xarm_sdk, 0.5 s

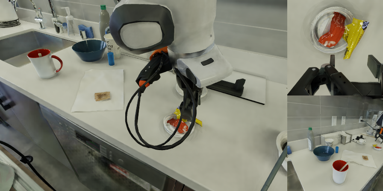R 422 -381 76, 22 -16 -96, 97 9 21, 60. Camera 66 -427 399, 67 40 -63, 51 -86 0
arm.set_servo_cartesian([421.9, -381.4, 75.6, 168.0, 10.2, 93.1])
arm.set_gripper_position(578)

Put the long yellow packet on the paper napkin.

arm.set_servo_cartesian([424.0, -404.0, 73.4, 167.2, 10.1, 91.1])
arm.set_gripper_position(581)
